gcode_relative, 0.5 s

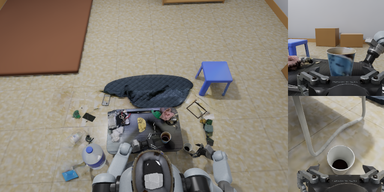R 352 -403 106, 45 45 -77, 70 -71 -1, 102. L 383 -125 311, 26 -96 -14, -96 -26 0, 102. Camera -91 25 1667, 55 -2 -84, -5 -100 -1

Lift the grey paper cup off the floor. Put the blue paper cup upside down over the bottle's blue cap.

T1 G91 G1 X19.9 Y21.9 Z-31.1 A0.1 B0.0 C0.0 S62.4
T2 G91 G1 X6.7 Y-27.6 Z-4.2 A0.3 B0.1 C-0.2 S61.7
